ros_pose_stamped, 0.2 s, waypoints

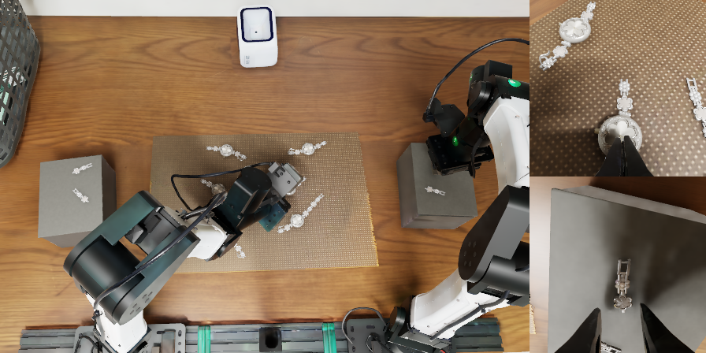R 304 -342 118, -3 0 -100, 19 -98 -1, 22. L 293 -44 25, 49 -61 -62, -77 -64 1, 1. Camera -8 32 903, 36 -4 -93, -3 -100 3
right_pose: {position: {x: 0.3041, y: -0.3422, z: 0.1184}, orientation: {x: -0.995, y: -0.097, z: 0.013, w: 0.003}}
right_gripper: {position: 0.0222}
left_pose: {position: {x: 0.2935, y: -0.0440, z: 0.0249}, orientation: {x: 0.815, y: -0.382, z: 0.393, w: 0.190}}
left_gripper: {position: 0.0012}

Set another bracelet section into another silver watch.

right_pose: {position: {x: 0.3063, y: -0.3411, z: 0.1139}, orientation: {x: -0.995, y: -0.098, z: 0.006, w: 0.000}}
right_gripper: {position: 0.0227}
left_pose: {position: {x: 0.3030, y: -0.0523, z: 0.0308}, orientation: {x: 0.811, y: -0.369, z: 0.411, w: 0.191}}
